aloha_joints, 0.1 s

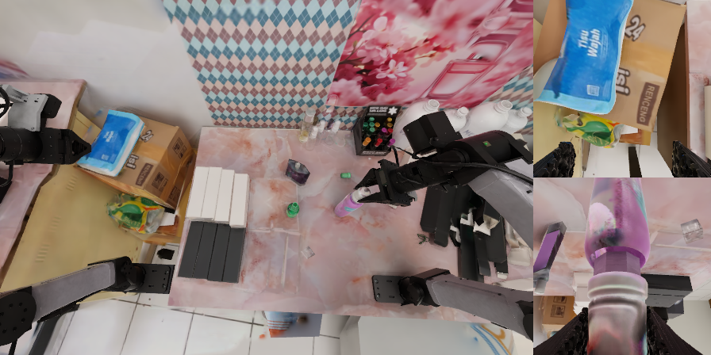R joints 18 83 75 -74 -34 105, 224 -223 188, -7 56 -82, -100 -9 2, 34. L joints 12 77 99 -85 6 11, 274 441 301, 46 -1 -89, -1 -100 0, 59. Camera 50 -2 712, 37 3 -93, 4 -100 -2
[0.207, 1.343, 1.724, -1.479, 0.107, 0.189, 0.63, 0.317, 1.449, 1.311, -1.296, -0.592, 1.835, 0.36]

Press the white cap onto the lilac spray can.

[0.207, 1.343, 1.724, -1.479, 0.107, 0.189, 0.64, 0.321, 1.440, 1.284, -1.244, -0.583, 1.838, 0.00]
